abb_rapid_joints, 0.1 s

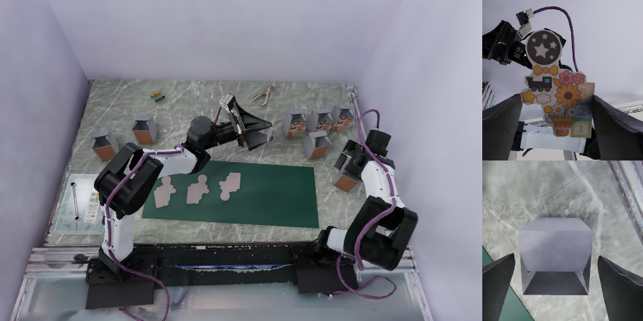R joints -27 72 42 -26 5 6, 253 -447 90, 46 -33 -83, -57 -82 1, 87. L joints -41 115 65 63 36 -97, 310 -130 270, 22 -96 18, -5 18 98, 73. Camera -160 24 952, 48 -9 -87, -8 -100 6
T_ROB_R: MoveAbsJ [-26.8,72.4,42.3,-25.9,5.2,6.1], vmax, fine, tool0;
T_ROB_R: g_MoveTo 86.8;
T_ROB_L: MoveAbsJ [-40.8,114.7,64.8,62.6,35.8,-96.6], vmax, fine, tool0;
T_ROB_L: g_MoveTo 73.2;

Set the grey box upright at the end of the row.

T_ROB_R: MoveAbsJ [-27.4,74.1,41.3,-22.3,4.2,5.9], vmax, fine, tool0;
T_ROB_R: g_MoveTo 87.1;
T_ROB_L: g_MoveTo 67.2;
